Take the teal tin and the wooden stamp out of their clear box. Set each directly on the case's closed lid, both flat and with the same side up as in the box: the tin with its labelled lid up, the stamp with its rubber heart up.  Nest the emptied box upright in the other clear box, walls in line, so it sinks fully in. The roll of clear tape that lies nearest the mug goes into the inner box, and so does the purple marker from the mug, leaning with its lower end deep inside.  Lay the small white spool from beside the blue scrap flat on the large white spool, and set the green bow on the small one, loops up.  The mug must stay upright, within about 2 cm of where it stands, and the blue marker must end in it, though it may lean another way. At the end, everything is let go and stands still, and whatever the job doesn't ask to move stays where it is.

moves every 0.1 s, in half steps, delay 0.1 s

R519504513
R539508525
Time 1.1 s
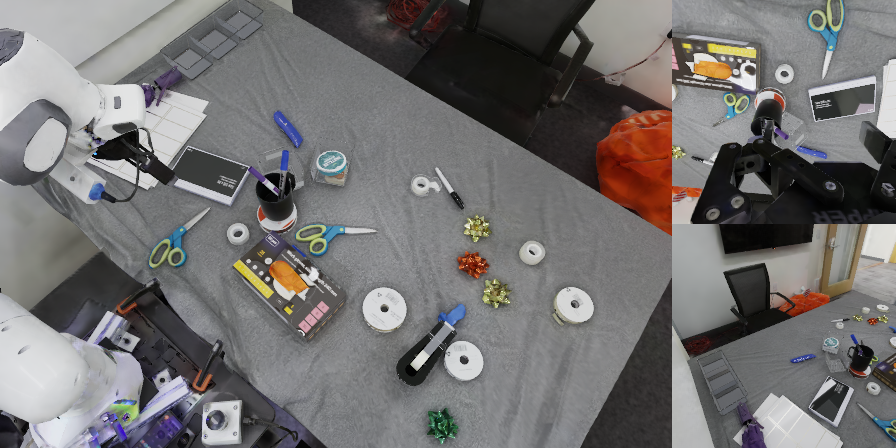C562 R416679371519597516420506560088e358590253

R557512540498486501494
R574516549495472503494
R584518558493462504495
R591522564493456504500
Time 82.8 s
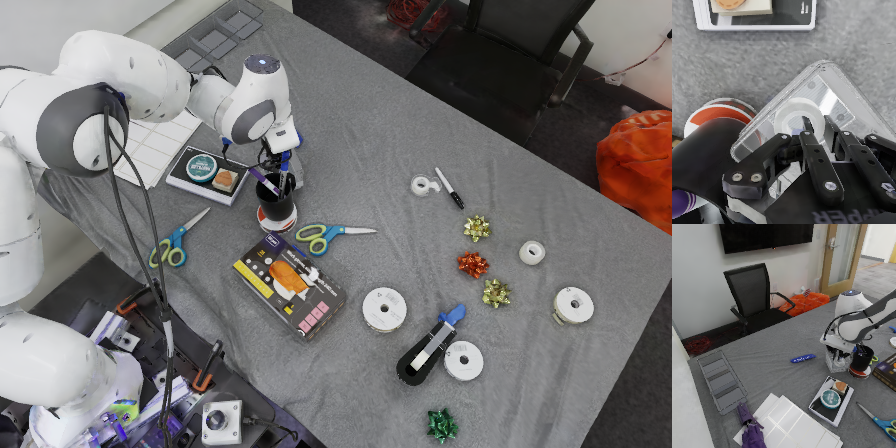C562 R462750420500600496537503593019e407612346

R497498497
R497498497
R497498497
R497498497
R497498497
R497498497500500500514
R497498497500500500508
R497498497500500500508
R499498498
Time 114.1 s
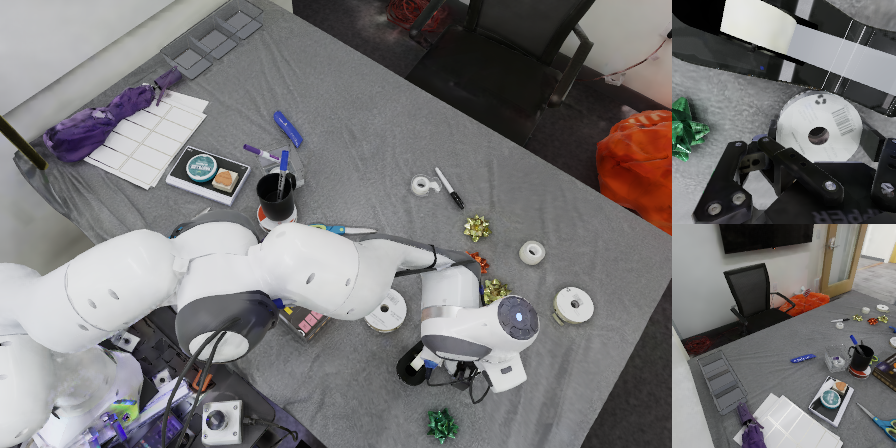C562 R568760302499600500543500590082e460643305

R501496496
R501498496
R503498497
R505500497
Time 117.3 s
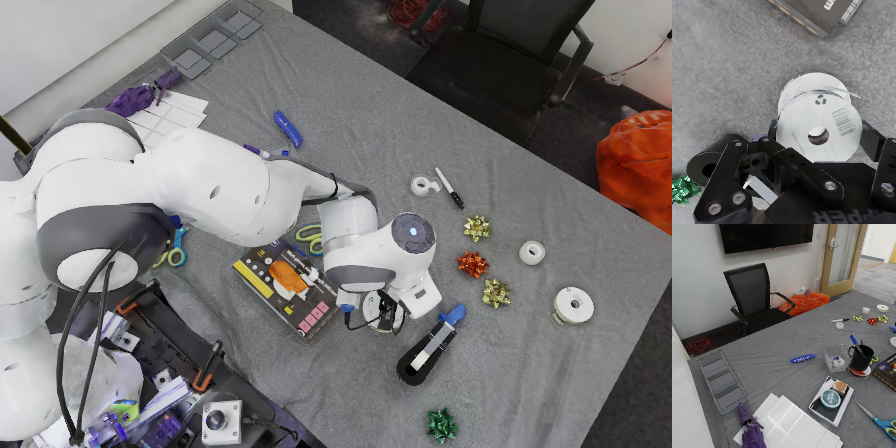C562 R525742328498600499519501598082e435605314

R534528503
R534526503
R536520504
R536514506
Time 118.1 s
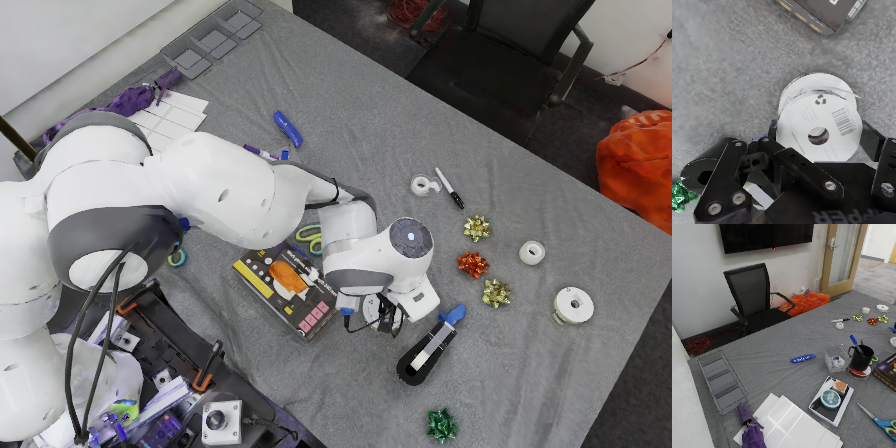C562 R526746328499600499519501598082e436606315

R526508505
R517506505
R507504504
hold
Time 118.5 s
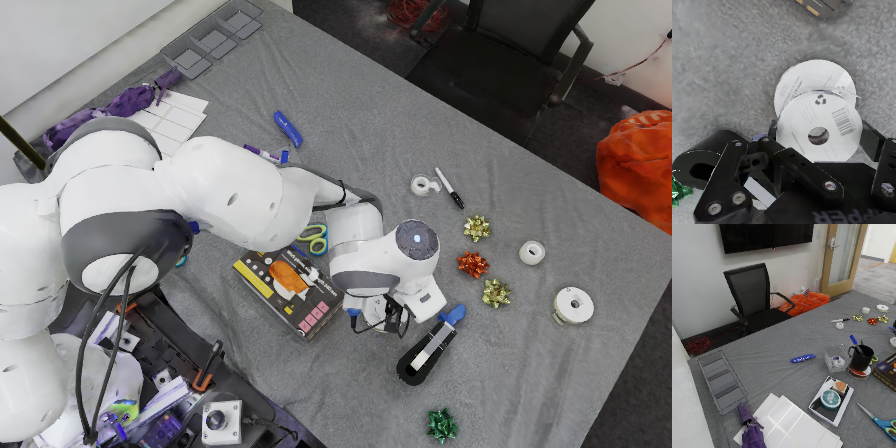C562 R530747328500600500519500598082e438608315

hold
R496496499
R496496499
R496496499
R496496499
R496496499
R496496499
R496496499
R496496499
R483504502
R474510505
R464516509
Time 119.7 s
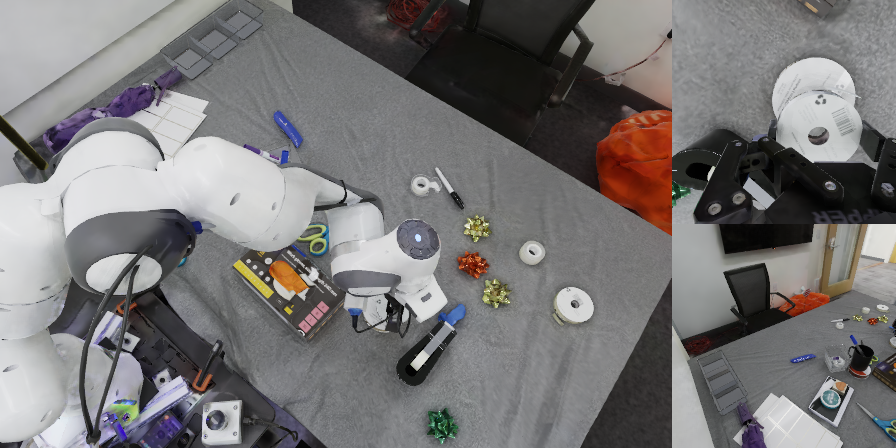C562 R530748329500600500519500598082e438609315

R464516511
R471516509
R480516505
R487516501
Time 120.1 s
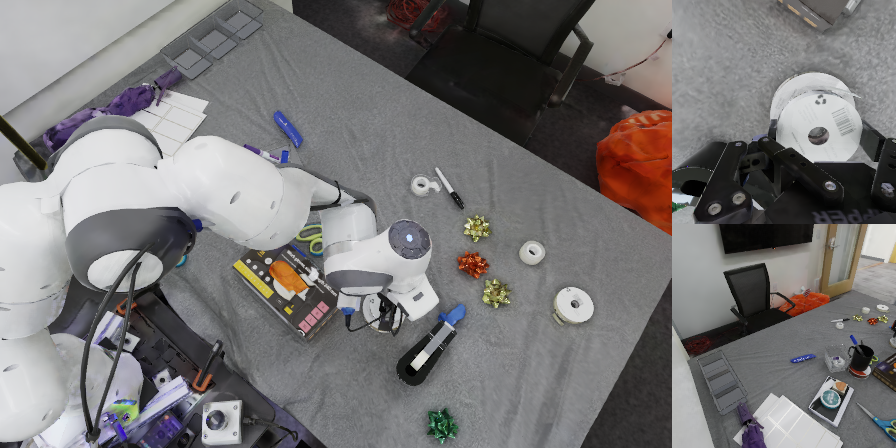C562 R526750330499600500519500598082e438609316

R490514499
R494518500
R496522501
R496522501
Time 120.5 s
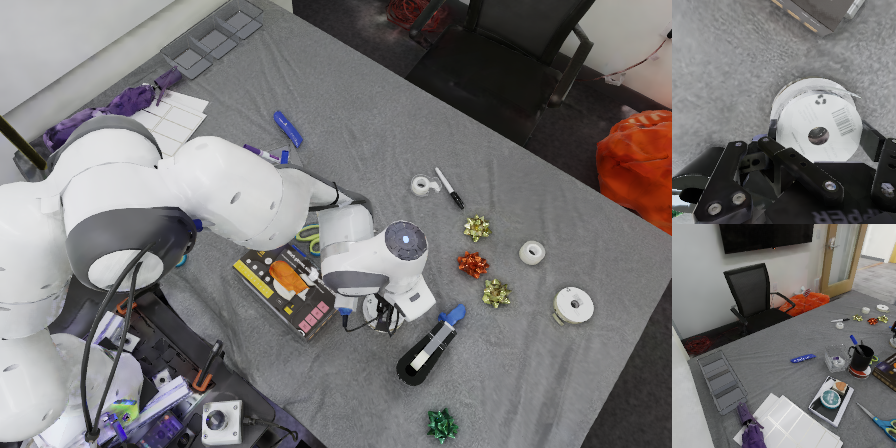C562 R525751330499600500519500598082e438609316

R498520499
R499516498
R499512498
R501512498
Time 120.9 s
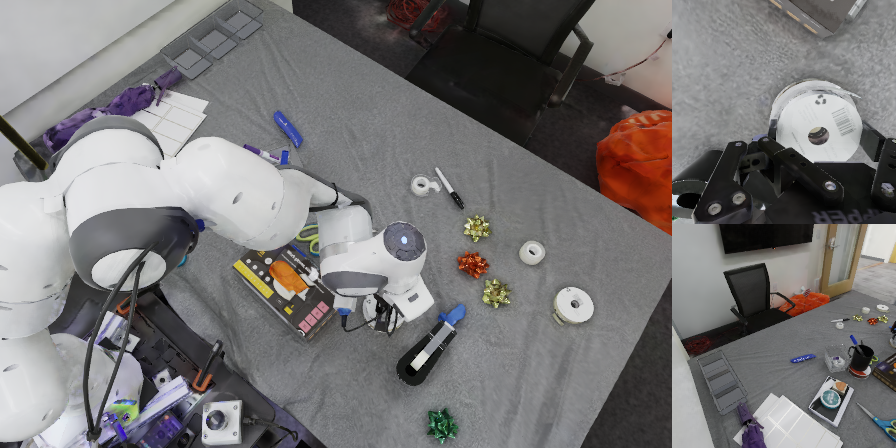C562 R525752330499600500519500598082e438610317

R501512498
R499510498
R498508499
hold
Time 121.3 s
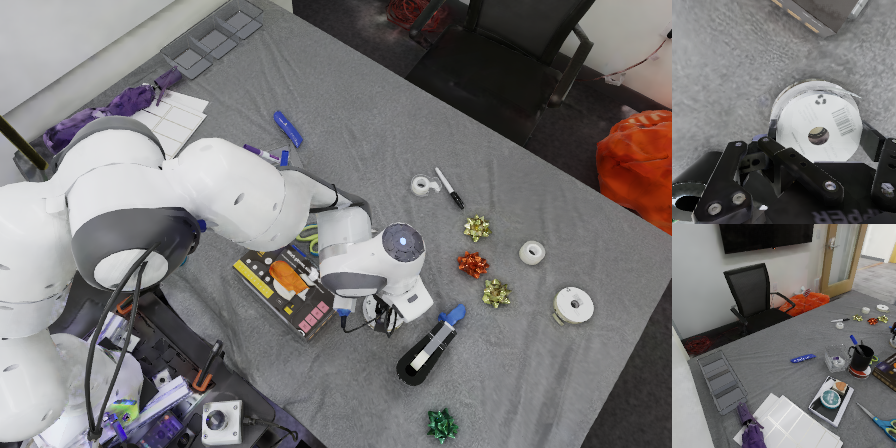C562 R525754330500600500519500598082e439610317

hold
hold
hold
R500498500500500500514
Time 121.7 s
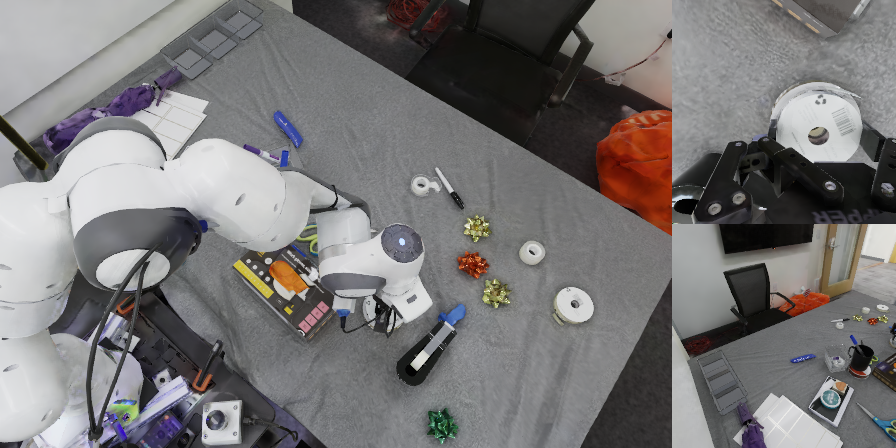C562 R525754330500600500519500598082e439610317

R500498500500500500507
R500498500500500500507
hold
hold
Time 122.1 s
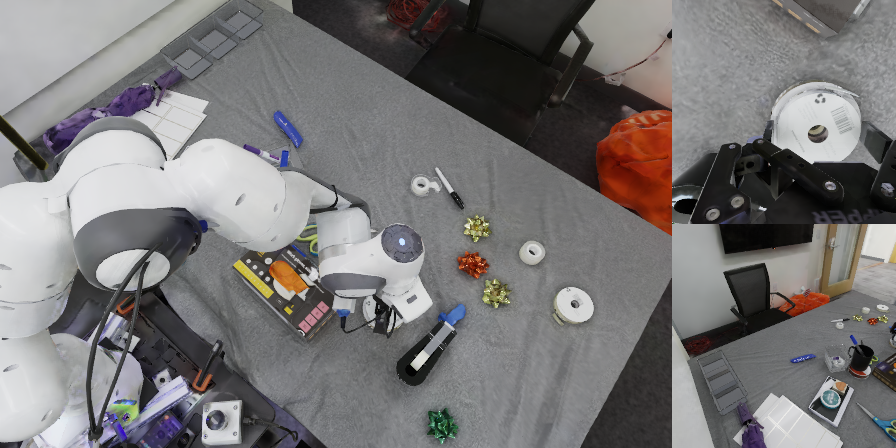C562 R525754330500600500519500598089e439610317

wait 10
R500476500
R500456500
R500428500
R495410497
R495394472497502505500
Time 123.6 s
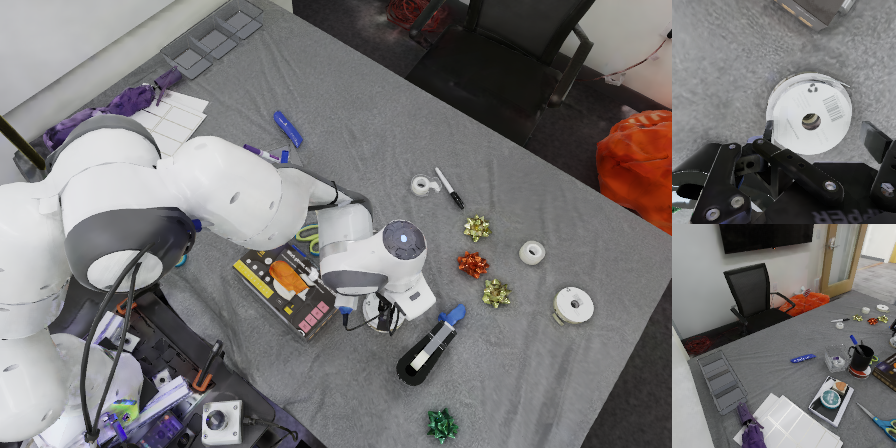C562 R527749331502600501519498598089e437608315

R499384450495504505500
R508408425494506507500
R511436412494506507500
R515464407496506507500
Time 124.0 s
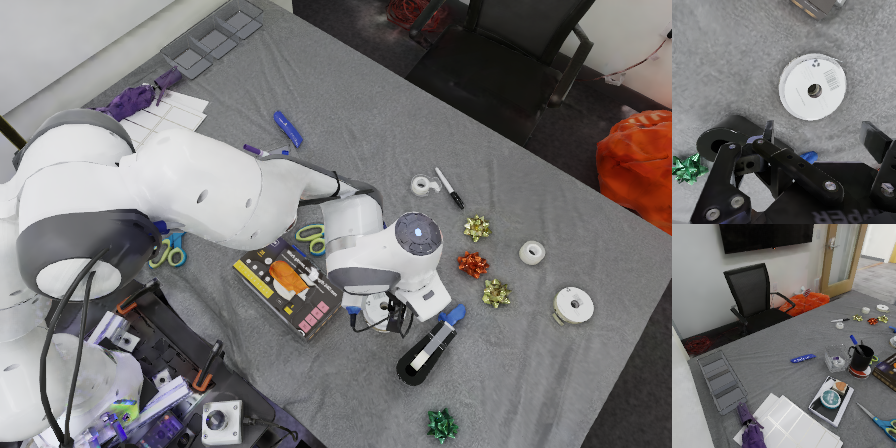C562 R530734325502600502521498598089e433601311

R522484404495504505500
R527494406495502505500
R533496407497502505500
R539498411496502507500
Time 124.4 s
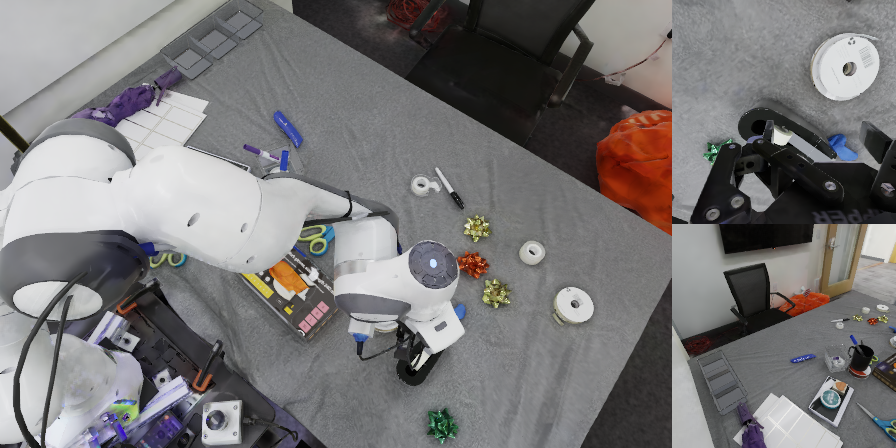C562 R534730311503600501525498597089e433600306

R543504410496502507500
R547510411496502507500
R549516412497502505500
R549518412497504505500
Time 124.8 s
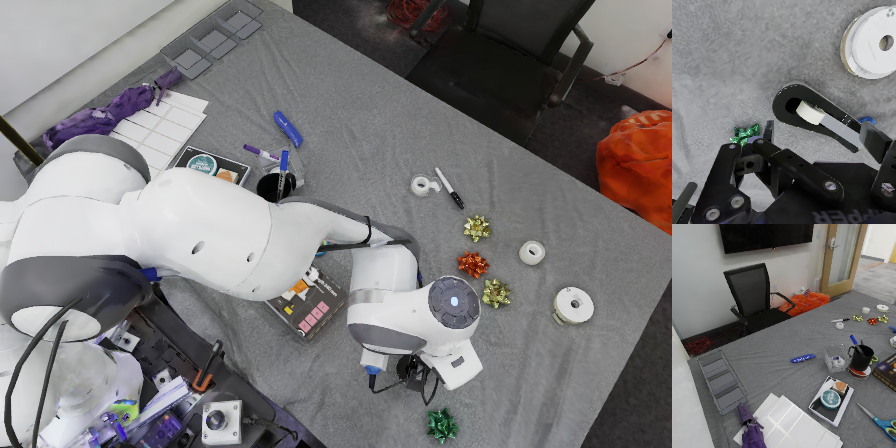C562 R539729297502600501527499596089e437601302

R550520414497504505500
R538518442498502506500
R538522444498502506500
R539526440498502506500
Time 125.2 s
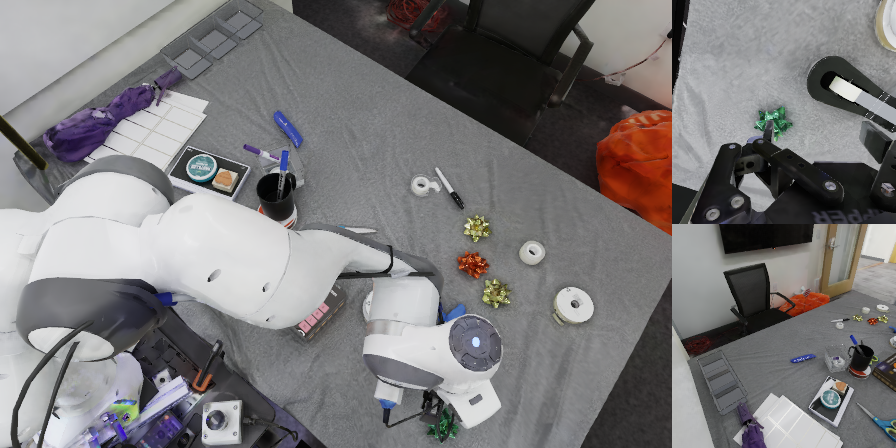C562 R545730284502600500530499595089e441605298

R544530429498504506500
R535526445498502506500
R531542454500500506500
R527552470500500506500
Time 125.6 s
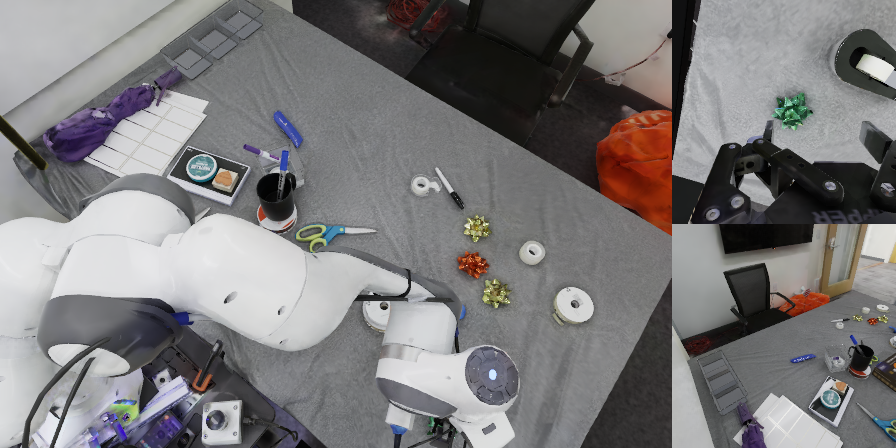C562 R549732275502600500532500595089e445609295

R523558477500498506500
R522558481
R521548485
R519542493
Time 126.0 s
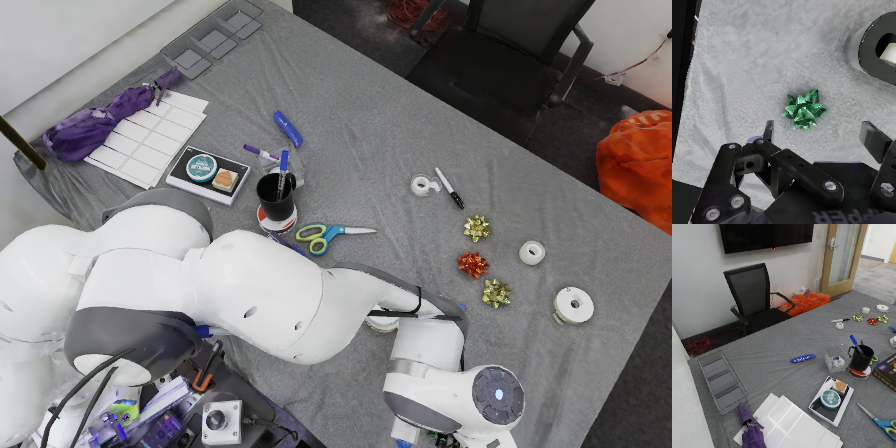C562 R551739270501600499532500595089e449614294

R515536498
R514534504
R512532503
R512532503
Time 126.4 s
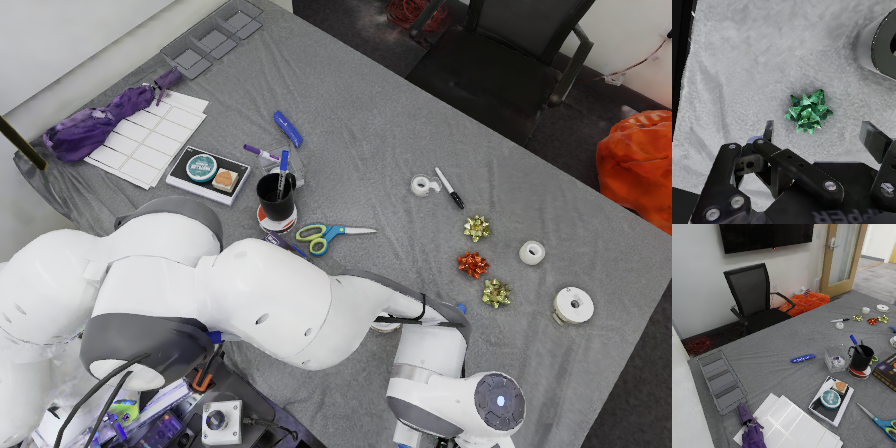C562 R551743269500600500532500595089e451617294

R512532501
R515530500
R515526500
R515520500
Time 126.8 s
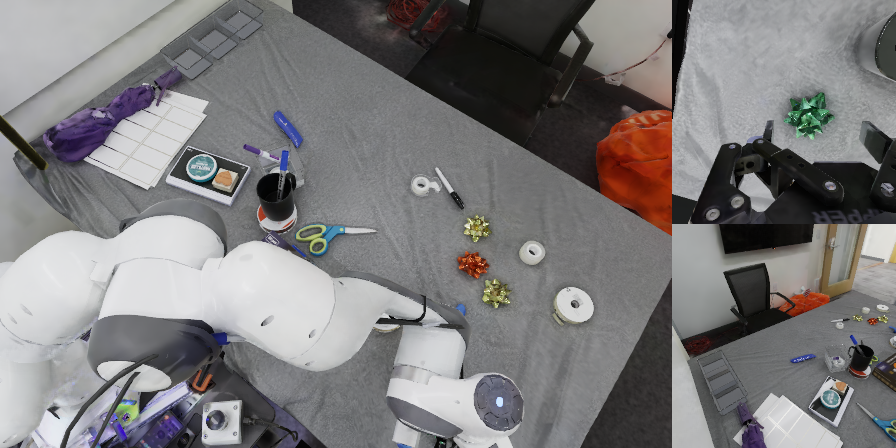C562 R551745270499600500532500595089e452618294

R514516502
R514514502
R514514502
R510514501
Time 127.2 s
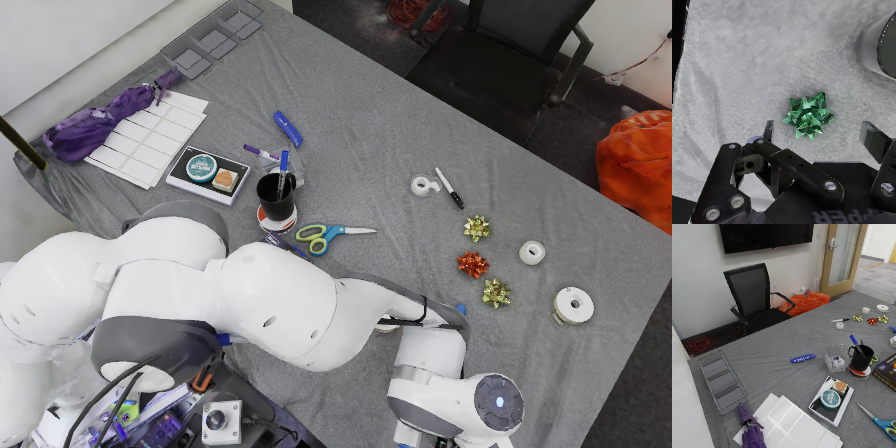C562 R551746270499600500532500595089e453619294

R509512498
R504506499
hold
hold
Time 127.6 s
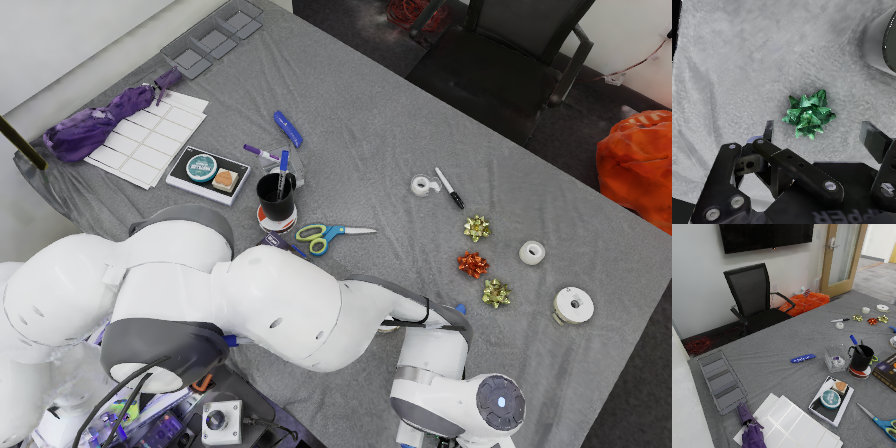C562 R553748270499600500531501595089e454621294

R498496501
R498496501
R496498501
R496498501
R496498501
R496498501
R496498501
R496498501
R497510497
R495522495
R495524495
R496530493
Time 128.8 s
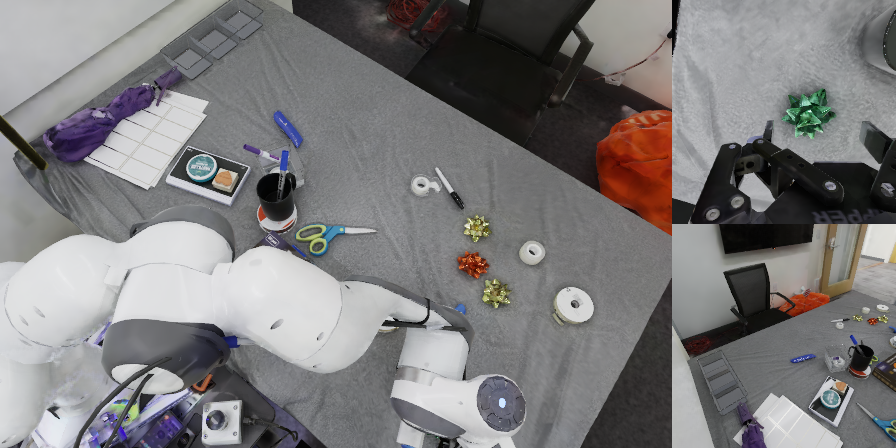C562 R553748269499600500531500595089e454621293

R497534495
R499534498
R501532498
R502524499
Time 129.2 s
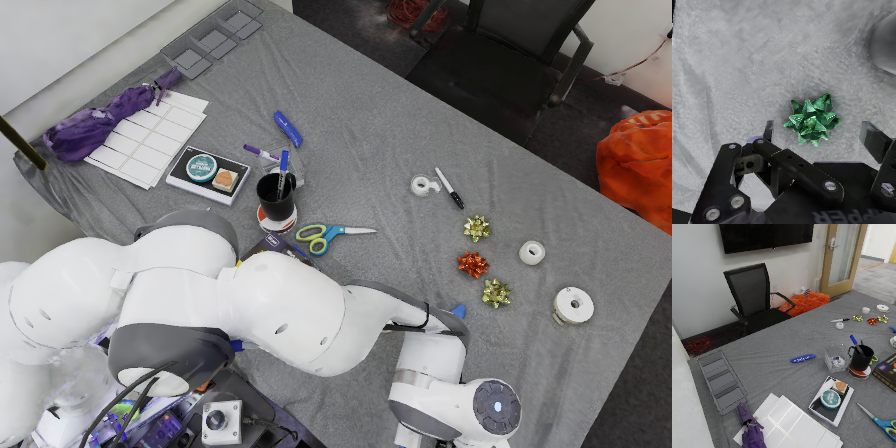C562 R552752269499600500531500595089e455623293

R503522497
R505522497
R505524497
R505522497
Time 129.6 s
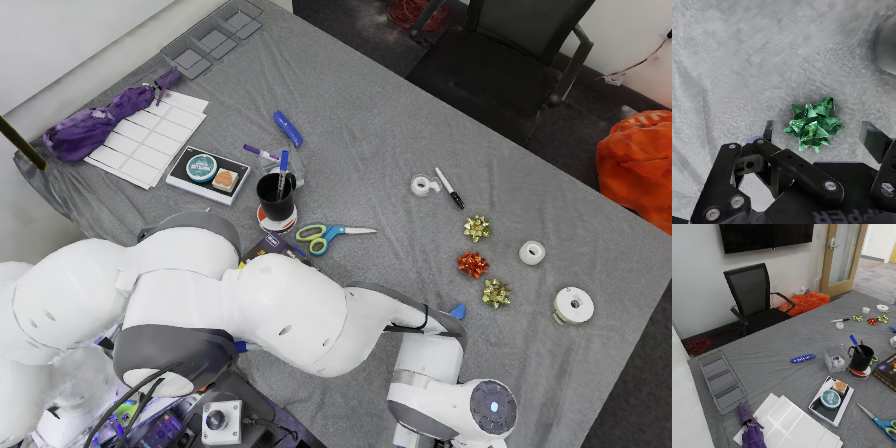C562 R552754269499600500531500595089e456624293

R505518497
R507512496
R507508496
R507508496
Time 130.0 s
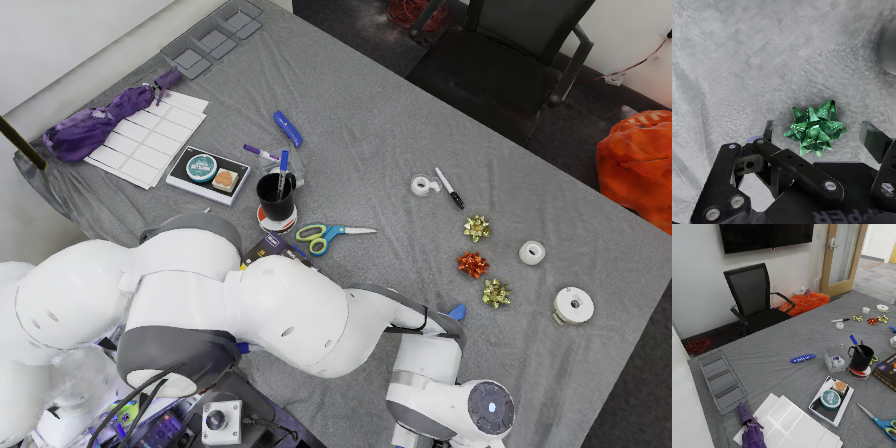C562 R551756269499600500531500595089e456625293

R509508498
R507508498
R506506500
R504504499
R504502499
hold
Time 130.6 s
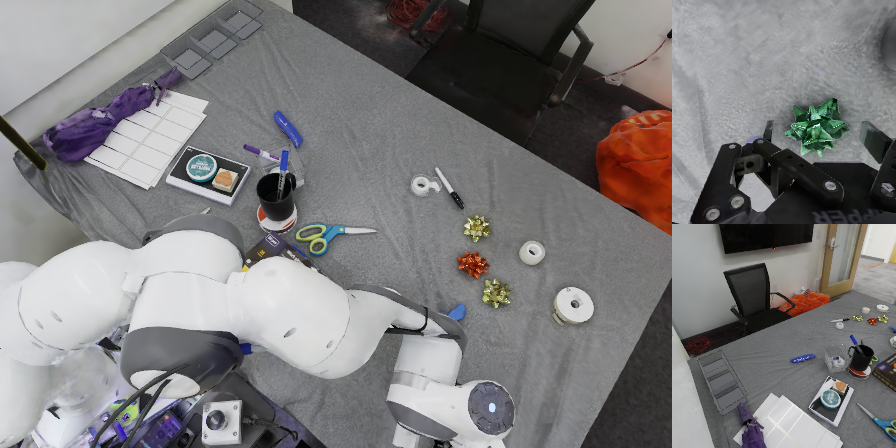C562 R552757269500600500531500595089e457626293

hold
hold
hold
hold
R498498501500500500460
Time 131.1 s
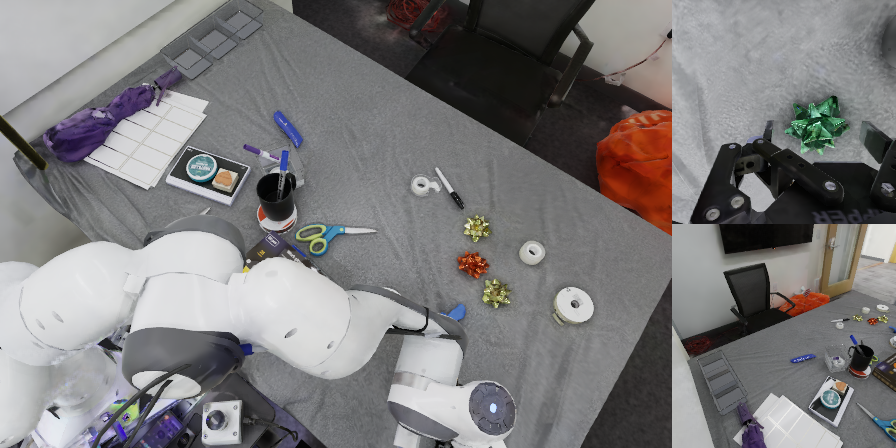C562 R553757269500600500531500595089e457626293

R498498501500500500460
R498498501500500500460
R498498501500500500460
R498498501500500500460
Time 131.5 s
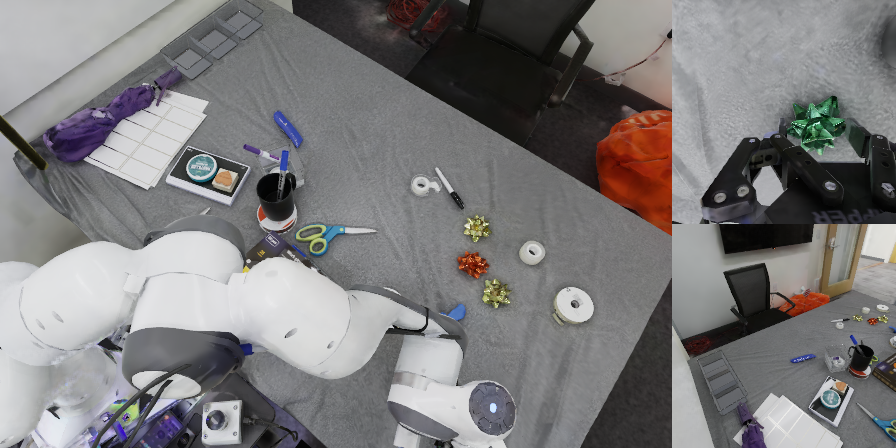C562 R553757269500600500531500595060e457626293

R498498501500500500460
R498498501500500500460
R498498501500500500463
R498498499500500500463
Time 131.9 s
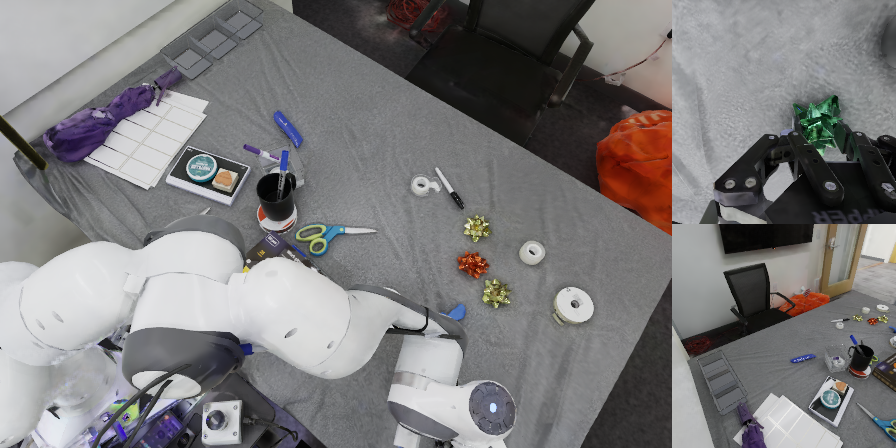C562 R553757269500600500531500595038e457626293

R498498499500500500463
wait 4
R498474499
R498450499
R496410499
R492378500
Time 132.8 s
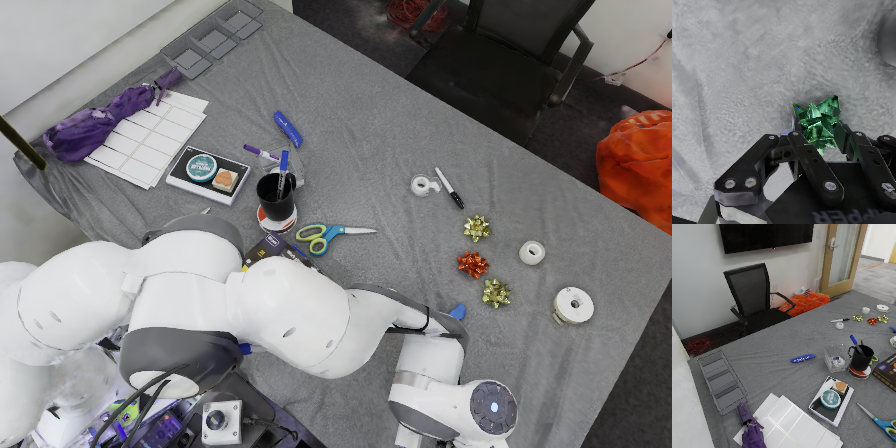C562 R554754269501600500531500595037e456624293

R475358514
R463350529498500506490
R450380555498498508490
R441414571496496507490
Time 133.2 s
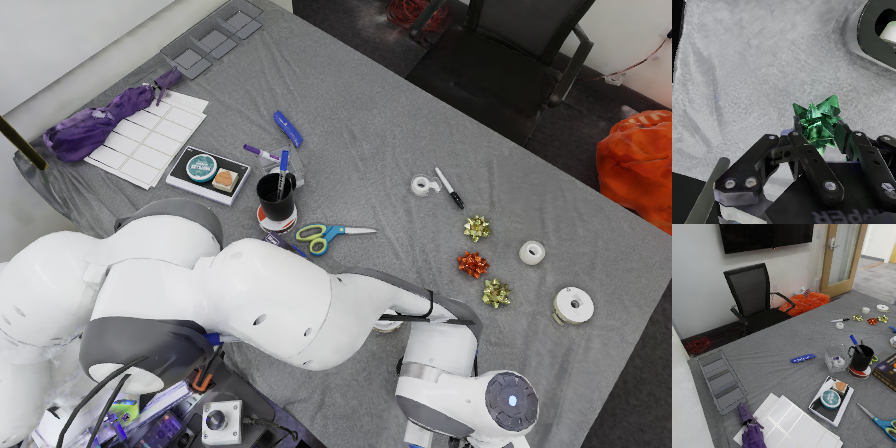C562 R556735272503600502530497595037e450615293

R437442578495494509490
R447470552494496509490
R447480550494498509490
R449484552494498507490
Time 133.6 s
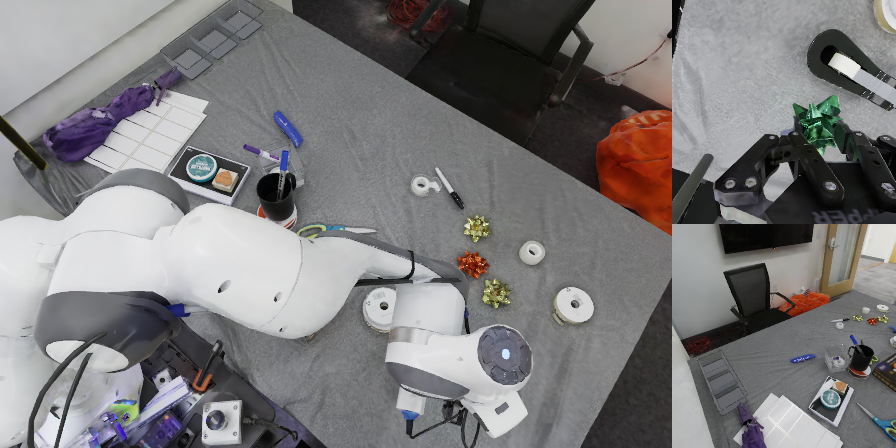C562 R551726284503600502526497597037e444607297

R447482565494496507490
R457482551495496505490
R458482555495496503490
R457484559495496503490
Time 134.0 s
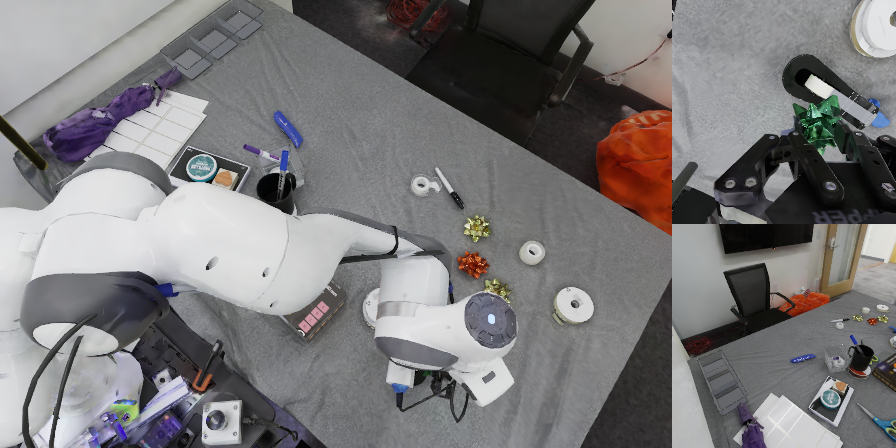C562 R546725294501600502522498597037e440604300

R457486569493494502490
R465488553494496500490
R466490557494498500490
R465492559494498498490
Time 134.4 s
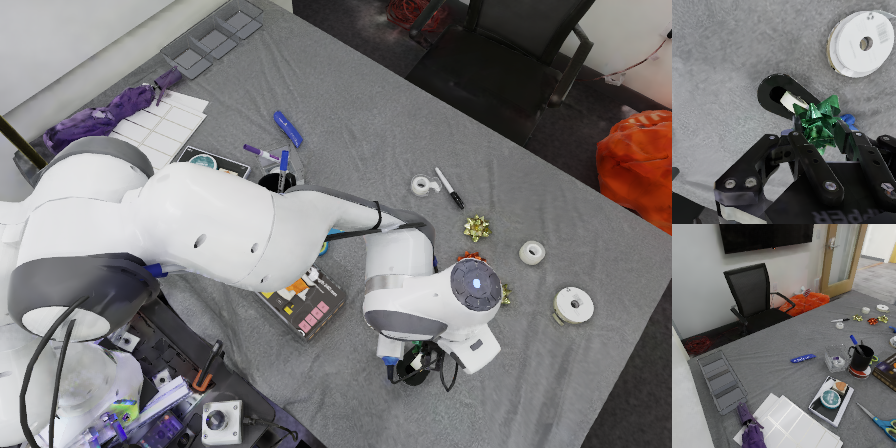C562 R542724305499600502518498598037e437602303

R463492569494496498490
R469494552
R469500554494498498490
R470506556494498498490
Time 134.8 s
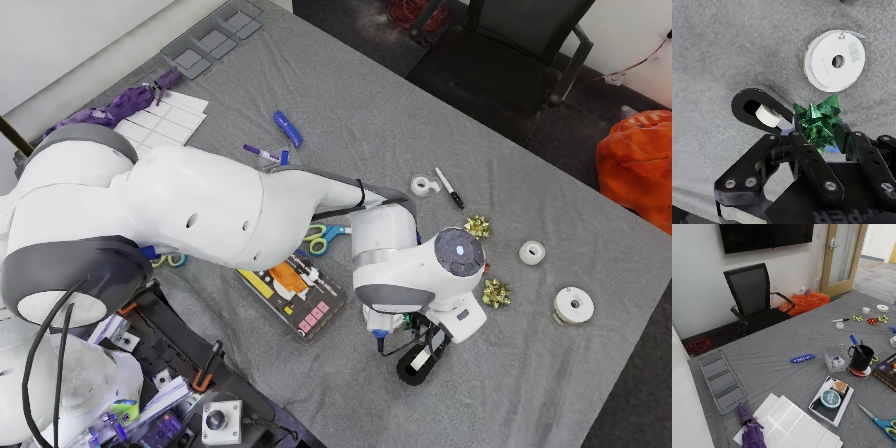C562 R538724316499600502514498599037e434600306

R468512566494496498490
R474508549494498498490
R480526534
R487540517
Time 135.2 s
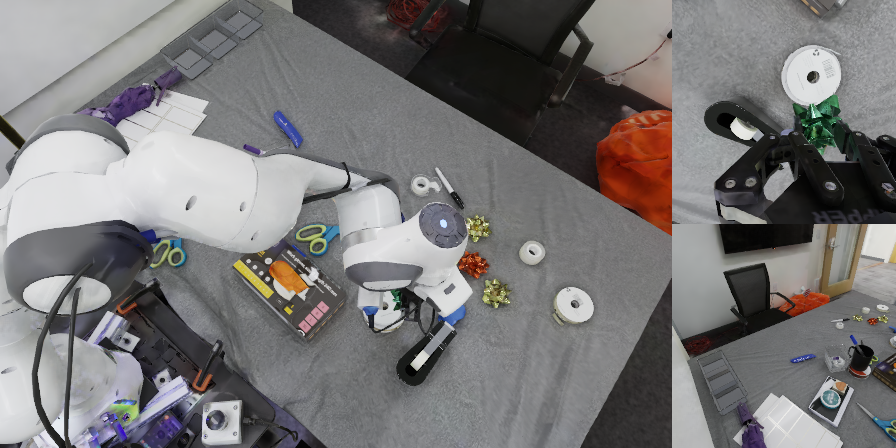C562 R533726327499600502511498599037e433600308

R491550510494502498490
R496554507
R500548506
R503542503
